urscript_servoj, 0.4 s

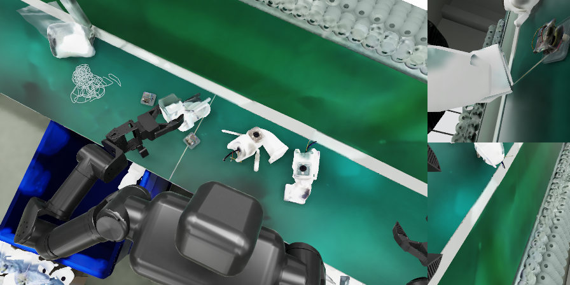R joints 29 -35 -74 -122 -10 48 94, 269 -537 619, 70 42 -58, 52 -85 0, 94. L joints 52 43 35 -140 -118 -19 17, 365 257 530, 80 -55 -24, 49 83 -28, 60. Camera 85 20 1554, 20 7 -98, 34 -94 0
servoj([0.5080, -0.6121, -1.2856, -2.1378, -0.1797, 0.8303, 1.6348]) # right
rq_move(0) # right
servoj([0.9047, 0.7426, 0.6051, -2.4375, -2.0513, -0.3283, 0.2929]) # left
rq_move(92) # left

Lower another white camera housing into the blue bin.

servoj([0.8973, 0.6840, 0.4792, -2.3684, -2.4162, -0.0287, 0.3959]) # left
rq_move(202) # left
